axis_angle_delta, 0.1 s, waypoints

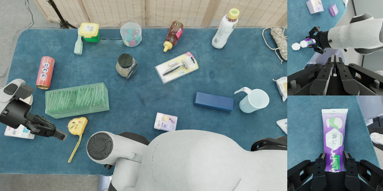R 271 136 29, 0 0 -100, -89 45 0, 32. L 312 278 270, -40 -76 -51, -40 -36 84, 1. Camera 229 13 870, 32 2 -95, -2 -100 -3

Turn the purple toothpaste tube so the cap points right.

right position: 0.0 0.0 1.3; rotation: 0.89 0.44 0.15 0.1; gripper: 0.0
left position: 0.1 -0.1 0.1; rotation: 0.16 -0.92 0.36 0.2; gripper: 0.0
